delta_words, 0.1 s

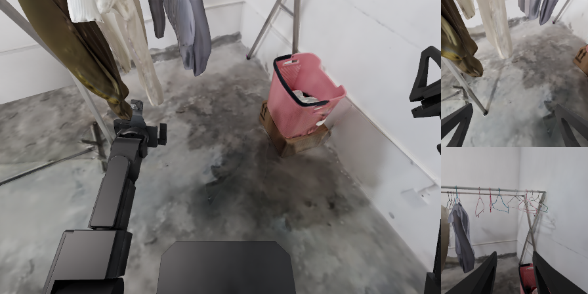R 345 191 278, -10 -26 96, 99 0 10, 42. L -241 517 384, -8 53 84, 99 16 -1, 99. Base. Camera 1306, 0 86 50, 100 0 0

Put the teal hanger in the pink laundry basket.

R tipaway 0 close 1 L right 0 B507492507
